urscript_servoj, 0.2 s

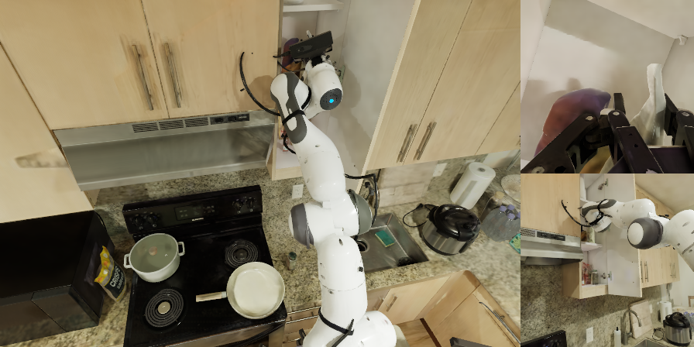R joints 6 29 -17 -49 51 179 120, 823 -121 1157, 97 -12 20, -18 -92 34, 36. Camera -218 289 1463, 74 -16 -65, -21 -98 0
servoj([0.1031, 0.5046, -0.3030, -0.8531, 0.8845, 3.1261, 2.0874])
rq_move(150)

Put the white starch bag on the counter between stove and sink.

servoj([0.0010, 0.1822, -0.0863, -1.1631, 1.1432, 3.0133, 1.7168])
rq_move(255)
